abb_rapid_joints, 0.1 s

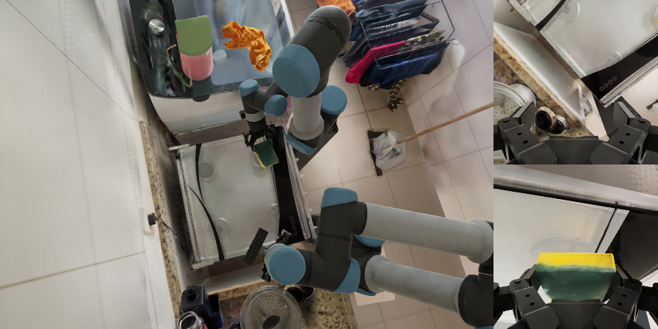R joints -230 -77 156 -136 -70 23, 248 -185 -49, -8 61 -79, -98 -18 -4, 72. L joints -204 -116 115 -89 -90 17, 335 226 313, 0 0 -100, -66 -75 0, 85. Camera 396 131 1273, -5 -19 -98, -97 23 0
T_ROB_R: MoveAbsJ [-229.6,-76.6,156.0,-136.2,-70.0,23.4], vmax, fine, tool0;
T_ROB_R: g_MoveTo 72.0;
T_ROB_L: MoveAbsJ [-204.3,-115.7,115.1,-89.4,-90.0,17.2], vmax, fine, tool0;
T_ROB_L: g_MoveTo 85.0;

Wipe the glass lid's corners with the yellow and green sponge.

T_ROB_R: MoveAbsJ [-225.2,-77.3,157.4,-138.1,-68.8,26.1], vmax, fine, tool0;
T_ROB_R: g_MoveTo 32.2;
